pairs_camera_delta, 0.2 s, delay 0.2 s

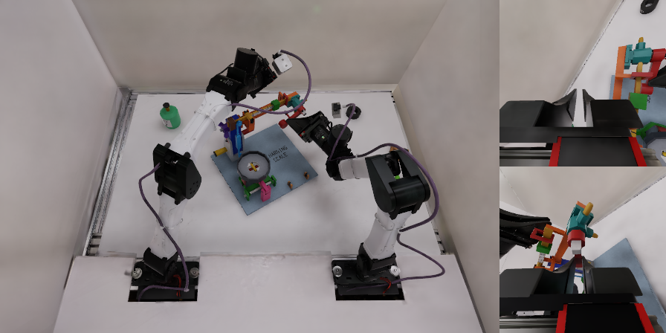R 141 -153 989, -56 -72 42, 40 21 89, 12. L 31 -277 948, 47 -40 79, 55 83 9, 15. Camera 950, -1 -50 -87

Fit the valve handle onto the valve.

R: position x=-2 y=-4 z=+1 rotation rx=-0.1 ry=+0.0 rz=+0.0 grip=-12 | L: rotation rx=-0.1 ry=+0.0 rz=+0.0 grip=+1
